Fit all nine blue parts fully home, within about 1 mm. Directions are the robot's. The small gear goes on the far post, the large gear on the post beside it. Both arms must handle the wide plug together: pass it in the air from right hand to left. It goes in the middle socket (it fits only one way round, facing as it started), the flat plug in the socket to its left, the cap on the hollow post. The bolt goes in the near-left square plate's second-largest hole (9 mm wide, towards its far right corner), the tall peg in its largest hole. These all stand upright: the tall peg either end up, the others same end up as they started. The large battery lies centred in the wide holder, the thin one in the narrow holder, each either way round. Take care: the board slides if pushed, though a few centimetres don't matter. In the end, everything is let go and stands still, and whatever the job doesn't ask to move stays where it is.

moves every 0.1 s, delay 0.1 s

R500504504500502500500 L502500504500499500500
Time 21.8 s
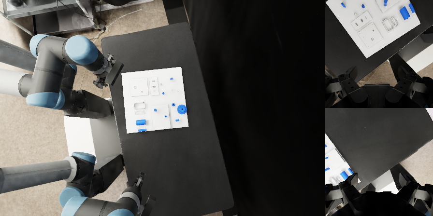C585 R472689187502600502456503410085 L441691306500600502454501411085

R499509508500504500500 L504501507500498500500
R499512512500505500500 L505501510500497500500
R498513512500505501500 L505501510
R498513512500504501500 L505501510500497500500
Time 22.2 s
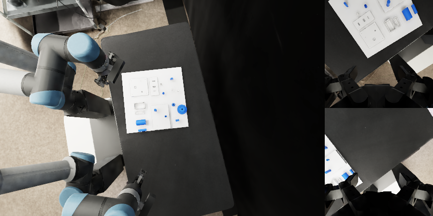C585 R472692191503600502452503412085 L442691309500600502456501410085

R498514511500504501500 L505501510
R498515511500505501500 L505501511500497500500
R497515511500505501500 L505501511500497500500
R497515512500505501500 L505502511500497500500
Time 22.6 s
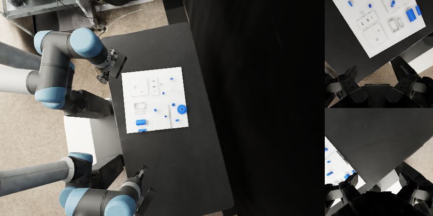C585 R472696195503600502446503416085 L444692313500600502460502409085

R497515512500505501500 L505502510500497500500
R498515512500505501500 L505501510500497501500
R497515511500505501500 L505501510500497501500
R497514511499504501500 L505501511500497500500
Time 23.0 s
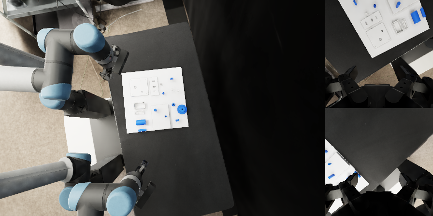C585 R472700199503600502441503419085 L446692316500600502463501407085

R497511508499503501500 L503502508
R498511508500503501500 L504501508500498500500
R498513509500504501500 L504501508500498501500
R497515512500505501500 L505501510500497501500
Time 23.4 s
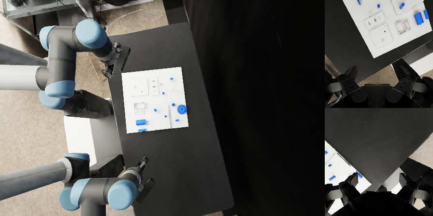C585 R471704202502600502438503422085 L448692320500600502466501406085

R497515512500505501500 L505502510500497500500
R497515512500505501500 L505502510
R497515512500505501500 L505502511499497500500
R497515512500505501500 L505501511
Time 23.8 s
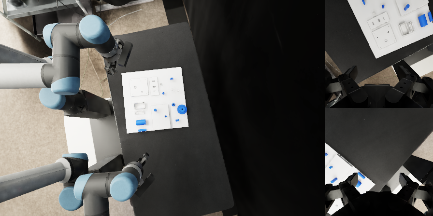C585 R471708206502600501433503426085 L450693323500600501469501405085

R497514511500505501500 L505501511500497500500
R497511508500503501500 L503501507
R497511508500503501500 L503502507500497500500
R497513509500504501500 L504502508
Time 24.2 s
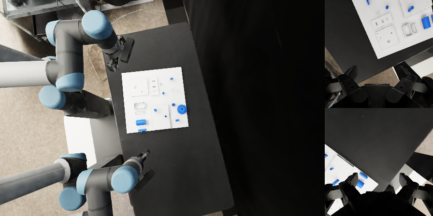C585 R471711210502600501429503429085 L451693326500600501471501404085

R497515512500505501500 L505502511500497501500
R497515512500505501500 L505501511500497501500
R497515511499505501500 L505501510500497500500
R496515511499505501500 L505501510500497500500
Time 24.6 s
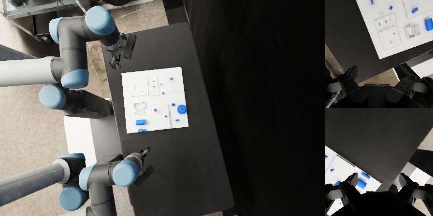C585 R471716214502600501425502434085 L453693330500600501475501403085

R496515511500505501500 L505502510500497500500
R496515512500505501500 L505502511500497501500
R497511508500503501500 L503502508
R497511508499503501500 L503501508500498500500
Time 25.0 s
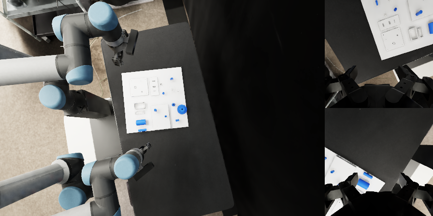C585 R470720218502600501421502439085 L455693333500600501478501402085

R497512509500504501500 L504501508500497500500
R497515512500505501500 L505501511500497500500
R496515511500505501500 L505502510499497500500
R496515511500505501500 L504502511499497500500
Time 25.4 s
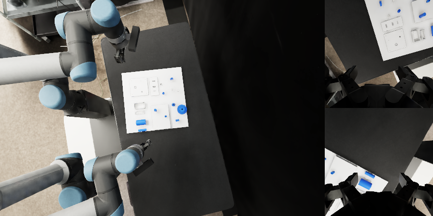C585 R470724222502600501418502443085 L457693337500600501481501402085

R496515511500505501500 L505502510500497500500
R497515511500505500500 L505501510500497501500
R496515511499504501500 L505502510
R496511508499503501500 L503501508500498500500
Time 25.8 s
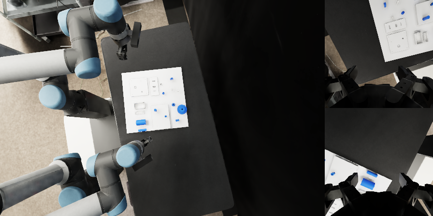C585 R470728226502600501414502448085 L459694340500600501485500401085

R497511508499503501500 L503502508500498500500
R498511509500504500500 L504501508500497500500
R497514511500505501500 L505502510500497501500
R496514510500505501500 L505502510500497500500
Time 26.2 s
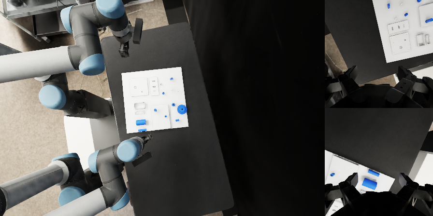C585 R470731229502600501412502452085 L461694343500600501488501401085

R496515511500505501500 L504502511500497500500
R497515511500505501500 L504502511500497500500
R497515511499505501500 L504502510500497501500
R496514511499505501500 L505502510500497501500
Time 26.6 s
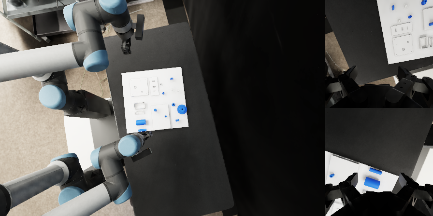C585 R469736233501600501409501458085 L462694347500600501491501400085

R497510508500503500500 L503502508
R498510508500503500500 L503502508500498500500
R498511509500504501500 L504502509500497500500
R497514511499505501500 L505501511499497500500
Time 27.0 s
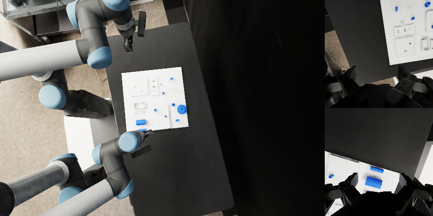C585 R469739237501600500407502463085 L464695350500600501494501400085

R497513511500505501500 L505501511499497500500
R497513511500505500500 L504502510500497500500
R497513511500505501500 L505502510500497501500
R497514511500505501500 L505502510500497501500
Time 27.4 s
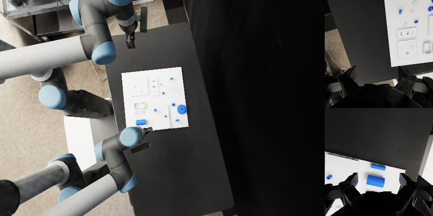C585 R468744241501600501405501469085 L466695353500600501498501400085

R497514511500504501500 L505502511500497500500
R498510508500503500500 L503502507
R497510508499503500500 L503502508500498500500
R498511509499504501500 L503502508499498501500
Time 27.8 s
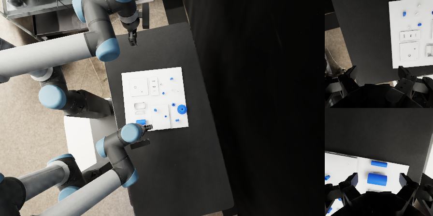C585 R468747244501600501404501473085 L468695356501600501500501400085

R497513511499505501500 L504502510499497501500
R498511509500504501500 L504502509500497501500
R498510508500504500500 L503502508
R498509508500503500500 L503502507500498500500
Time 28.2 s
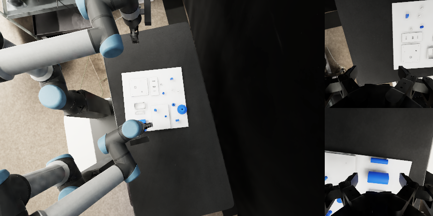C585 R468751248500600500402501479085 L469695360500600500503500400085

R498509508500503500500 L502501507499498500500
R498508507500503500500 L503501506
R499508505 L502502506500498501500
R498507505500502501500 L502502505
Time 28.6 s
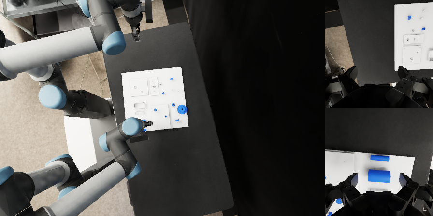C585 R467754250501600500402501482085 L471695362500600500505500400085

R499505503 L501502503
R498504503500502501500 L500501503
R498504503 L500502503500499500500
R498505504 L501502504
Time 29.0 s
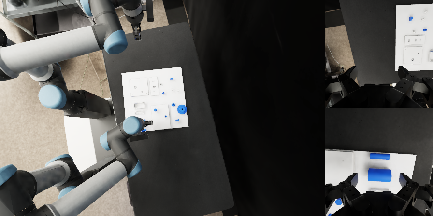C585 R467755252500600501401500484085 L471695363500600500506500400085

R499505504499501500500 L501502503
R499505503 L500502503499499501500
R498504503500502500500 L500502502
R498504502 L500502502
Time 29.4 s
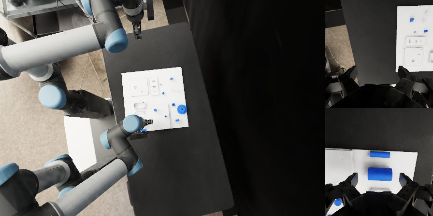C585 R467756253501600500401501486085 L472695364500600500508500400085

R498503502 L500502502500499500500
R498504501 L500502502
R498504502499501501500 L500502502
R498504502 L500502502
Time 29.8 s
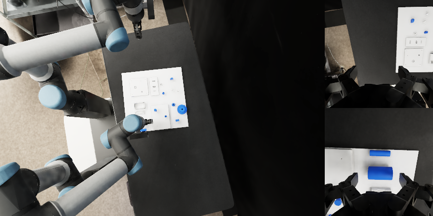C585 R467757254501600501401501487085 L472696365500600500508500400085

R498504502 L500502502
R498504501 L500502502
R498504501500501500500 L500502502500499501500
R498503501 L500501502
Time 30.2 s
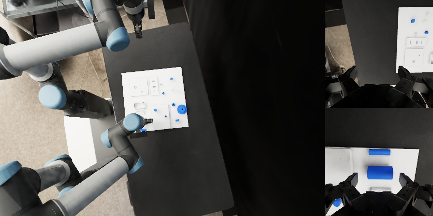C585 R467758254500600500401500488085 L472696365500600500509500400085

R498503502 L500501502
R498504502500501501500 L500502502
R498504501 L500502502
R498503500 L500502501
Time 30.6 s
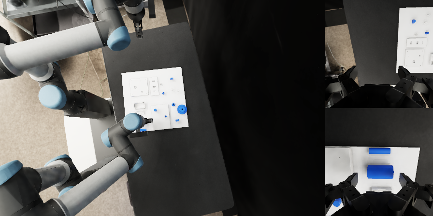C585 R467758255500600501401500489085 L473696366500600500509500400085

R498501500
R498502499
R498502499
hold
hold
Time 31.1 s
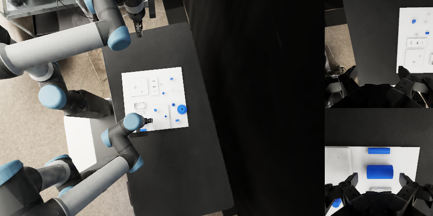C585 R467759255500600501401500489085 L473696366500600500509500400085

hold
R499502499
R498505498
R498507498499499500500
R499505498
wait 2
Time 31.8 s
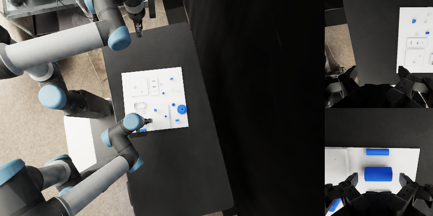C585 R466761254500600500401500488085 L473696366500600500509500400085

hold
hold
R501500500500500500477
R501500500500500500477
R500500500500500500474
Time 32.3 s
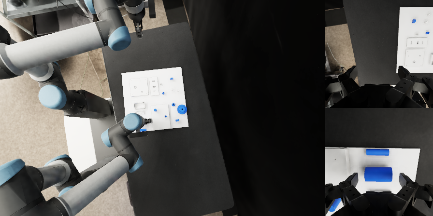C585 R466761254500600500401500488069 L473696366500600500509500400085

R500500500500500500489
R500500500500500500493
hold
R500499500500500500494
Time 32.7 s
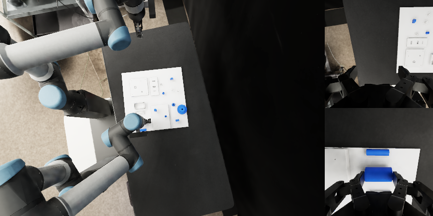C585 R466761254500600500401500488056 L473696366500600500509500400085

hold
R500499500500500500460
R500499500500500499460
R500499500500500499460
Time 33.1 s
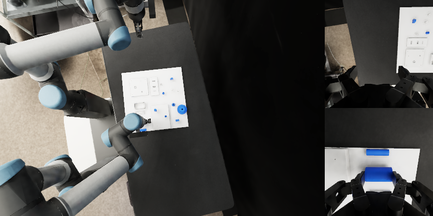C585 R466761254500600500401500488055 L473696366500600500509500400085

hold
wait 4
R500496501
R500492501
R500486501
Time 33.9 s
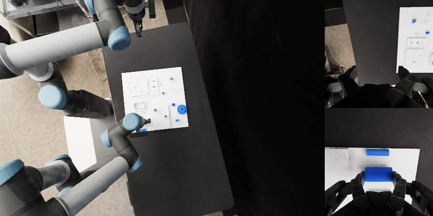C585 R466759254501600500401500488055 L473696366500600500509500400085

R500482500
R501487500
R501494500
hold
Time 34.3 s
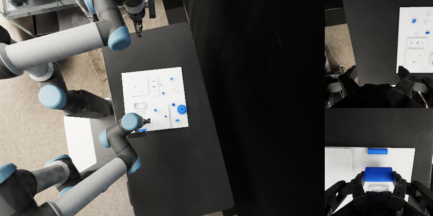C585 R466755254501600500401501488055 L473696366500600500509500400085

hold
R501499516
R499498551500501501490
R493498584
R489500579
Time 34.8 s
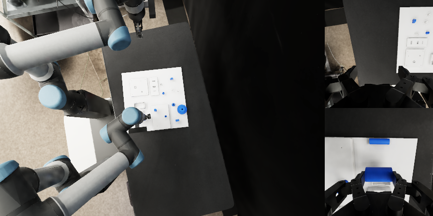C585 R466754270500600500401500489055 L473696366500600500509500400085

R491502543
R496502511
R499502500
R499502500
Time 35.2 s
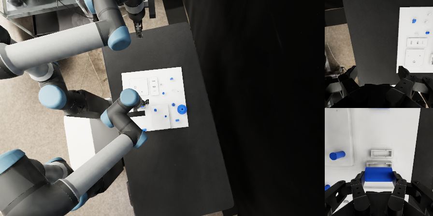C585 R464754280500600500401500489054 L473696366500600500509500400085

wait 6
R500501499
R500502499
R500502499
R500503500
R500503500
R500504499
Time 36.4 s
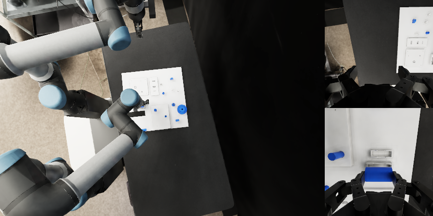C585 R464755280500600500401500489054 L473696366500600500509500400085

R500503499
R500503499
R500503500
R500503499
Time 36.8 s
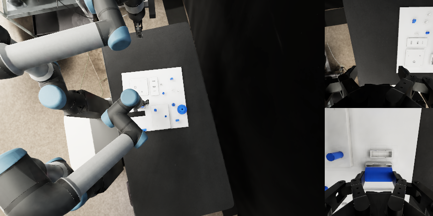C585 R464756280500600500401500489054 L473696366500600500509500400085

R500503499
R500503499
R500503500
R500503500
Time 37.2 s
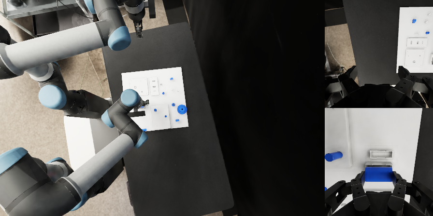C585 R464757280500600500401500489054 L473696366500600500509500400085

R500503499
R500503499
R500503499
R500503500
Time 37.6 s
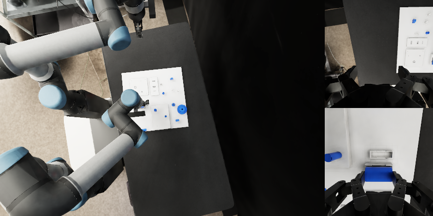C585 R464758280500600500401500489054 L473696366500600500509500400085

R500504499
R500504499
R500503499
R500503500
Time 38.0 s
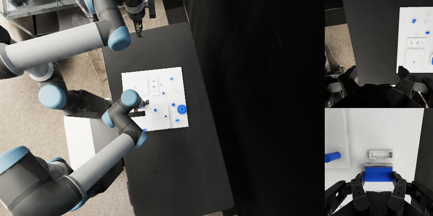C585 R464759280500600500401500489054 L473696366500600500509500400085

R500503499
R500504499
R500503499
R500503500
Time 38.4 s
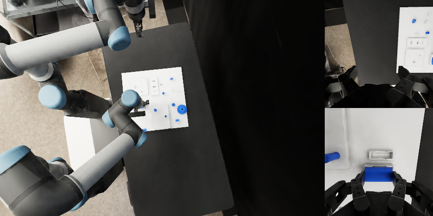C585 R464760280500600500401500489054 L473696366500600500509500400085

R500503499
R500502499
hold
hold
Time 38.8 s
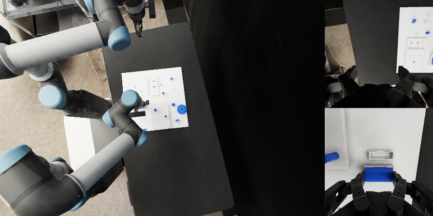C585 R464760280500600500401500489054 L473696366500600500509500400085

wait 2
R501500500500500500514
R501500500500500500510
R500500500500500500510
R500500500500500499506
